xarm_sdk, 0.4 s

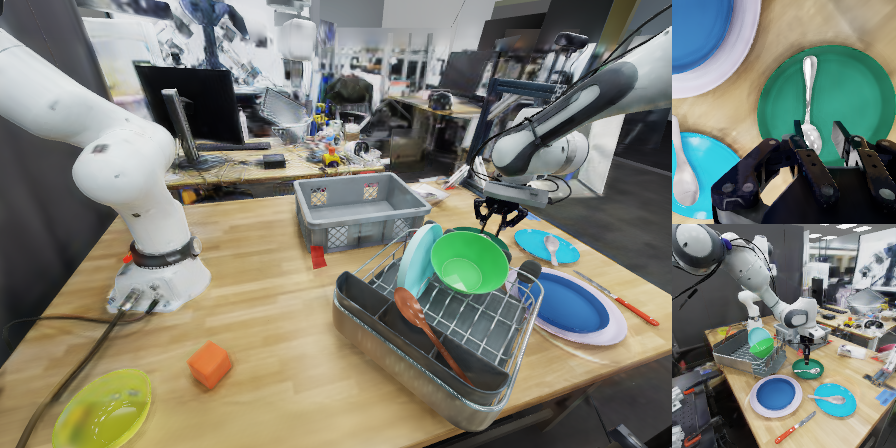R 681 -65 80, 0 0 -100, 70 72 0, 36. Camera 177 574 527, 80 -25 -55, -28 -96 3
arm.set_servo_cartesian([681.5, -65.0, 79.8, -179.8, -0.1, 135.8])
arm.set_gripper_position(343)

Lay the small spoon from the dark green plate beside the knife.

arm.set_servo_cartesian([683.4, -65.4, 44.4, -179.9, 0.0, 136.0])
